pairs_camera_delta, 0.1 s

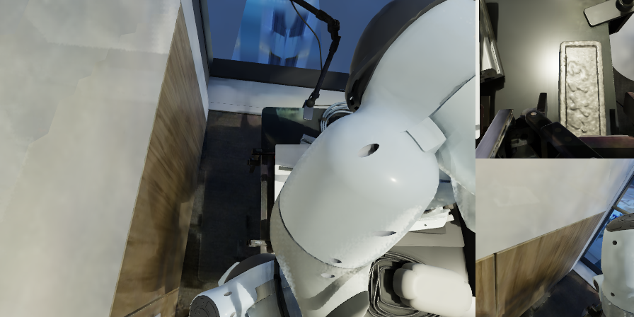R 121 348 730, 50 30 82, -7 95 -30, 79. Camera 838, 0 -30 -95

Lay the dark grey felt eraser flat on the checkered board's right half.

position x=+5 y=+4 z=+13 rotation rx=+0.1 ry=+0.3 rz=+0.4 grip=-1
